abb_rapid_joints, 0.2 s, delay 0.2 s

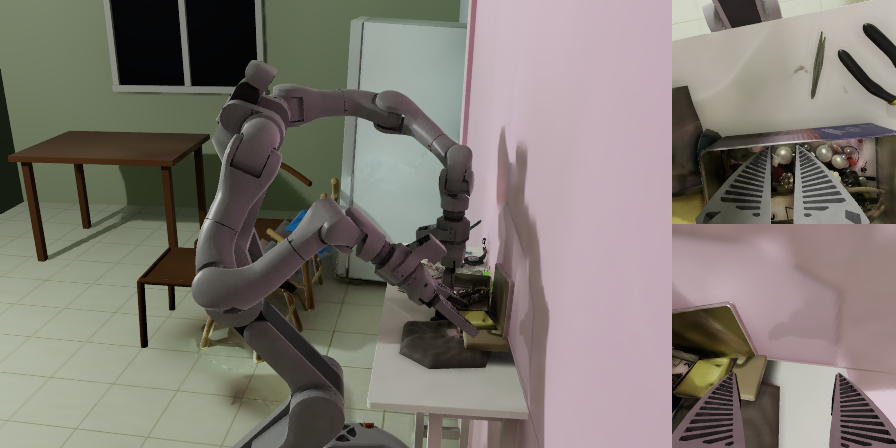R joints -96 -25 31 -151 74 -76 -34, 324 -314 142, 77 3 -63, 3 -100 -2, 119. L joints -22 13 115 -72 18 -48 -54, 343 4 25, 0 0 -100, 34 94 0, 29. Base. Camera 27 -1571 821, 0 94 -34, 100 -1 0
T_ROB_R: MoveAbsJ [-95.6,-25.3,31.4,-150.6,73.7,-76.2,-33.8], vmax, fine, tool0;
T_ROB_R: g_MoveTo 118.9;
T_ROB_L: MoveAbsJ [-21.6,13.0,115.4,-71.7,18.3,-47.5,-54.4], vmax, fine, tool0;
T_ROB_L: g_MoveTo 28.9;
Set_base [0.0,0.0,0.0];

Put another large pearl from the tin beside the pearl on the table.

T_ROB_L: MoveAbsJ [-21.6,13.2,115.4,-72.1,18.3,-47.0,-54.3], vmax, fine, tool0;
T_ROB_L: g_MoveTo 19.3;
Set_base [0.0,0.1,0.0];
